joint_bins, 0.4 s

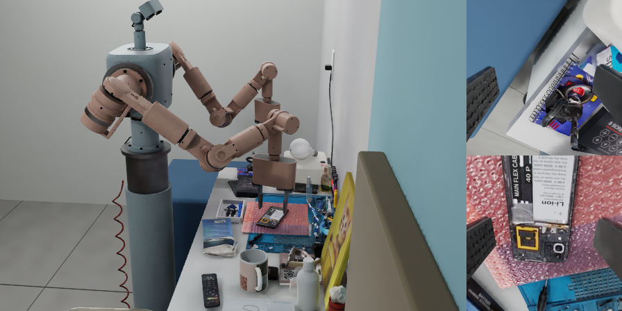R joints -37 92 54 -64 30 109 -37, 480 -149 59, 0 1 -100, 95 -30 -1, 82. L joints -128 -107 86 -103 23 137 -27, 435 406 114, 2 -1 -100, 60 -80 2, 82. Camera 515 -1840 866, -10 93 -34, 99 10 0

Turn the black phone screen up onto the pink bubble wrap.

123 128 125 128 125 123 129 254 126 130 128 128 106 132 154 255
